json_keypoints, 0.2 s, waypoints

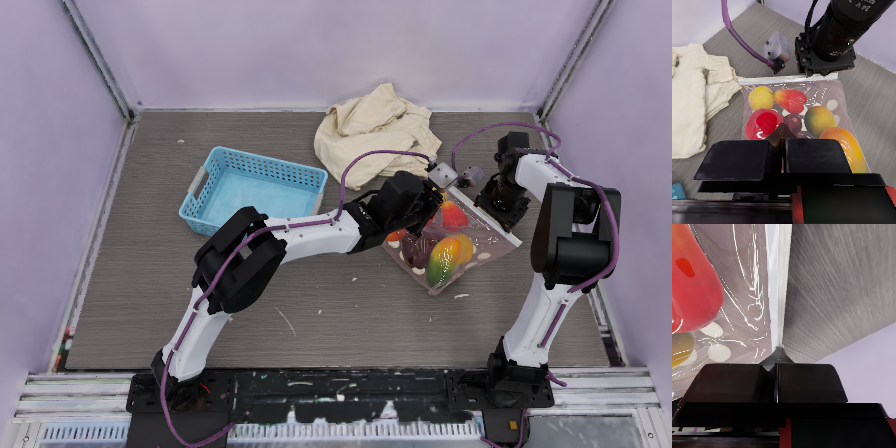R 355 -386 37, 14 -8 -99, 70 -69 16, 0. L 348 -196 112, 53 -73 -44, -81 -59 0, 0. Camera -181 16 943, 52 -1 -86, -1 -100 0
{"right": {"points": [338.3, -376.8, 155.2, 348.3, -379.2, 35.2, 362.4, -393.0, 38.3]}, "left": {"points": [284.5, -109.1, 164.8, 340.1, -202.2, 112.3, 356.2, -190.3, 112.3]}}

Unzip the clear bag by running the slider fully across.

{"right": {"points": [320.5, -396.8, 159.0, 330.8, -400.0, 39.1, 344.7, -414.0, 42.3]}, "left": {"points": [285.2, -103.8, 156.9, 339.5, -193.8, 98.1, 355.5, -182.0, 98.2]}}
